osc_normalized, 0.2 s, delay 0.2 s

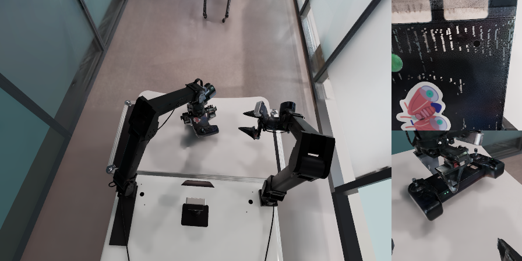R 305 -192 127, 26 90 -36, 94 -32 -13, 86. L 339 5 45, 3 -9 -100, 29 -95 9, 80. Camera -174 5 920, 47 2 -88, 6 -100 1

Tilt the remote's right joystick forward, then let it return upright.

[-0.002, 0.001, 0.002, 0.000, 0.000, 0.000, -1.00, 0.097, -0.041, -0.020, -0.001, -0.006, 0.512, 0.11]
